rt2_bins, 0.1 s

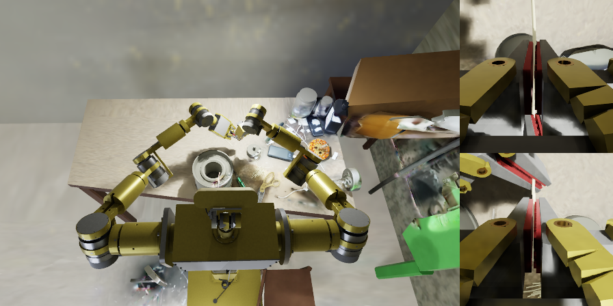R 553 -86 184, 22 15 -96, 55 -83 0, 1. L 584 -63 149, 13 -52 -85, 82 -42 38, 1. Camera -164 9 1372, 47 -3 -88, -3 -100 2

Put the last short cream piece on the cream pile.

0 126 126 130 128 128 129 255 128 128 128 128 128 128 255
